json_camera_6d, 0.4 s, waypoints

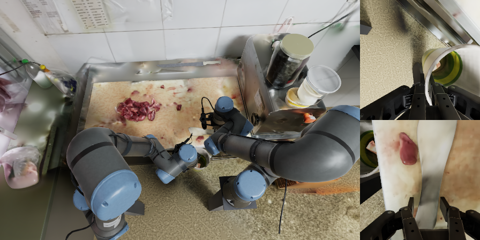R 200 70 1139, 1 46 89, -3 -89 46, 47. L 65 251 1109, 10 37 92, 72 -67 19, 8. Camera 1058, -1 -46 -89
{"right": {"position": [0.200, 0.070, 1.139], "rotation": [-0.999, 0.036, -0.002, -0.033, -0.888, 0.459], "gripper": 0.047}, "left": {"position": [0.065, 0.251, 1.109], "rotation": [-0.690, -0.641, 0.337, 0.717, -0.670, 0.192], "gripper": 0.008}}

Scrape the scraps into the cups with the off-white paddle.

{"right": {"position": [0.199, 0.087, 1.131], "rotation": [-1.000, 0.029, 0.005, -0.024, -0.885, 0.465], "gripper": 0.047}, "left": {"position": [0.065, 0.251, 1.109], "rotation": [-0.689, -0.642, 0.338, 0.718, -0.670, 0.191], "gripper": 0.000}}
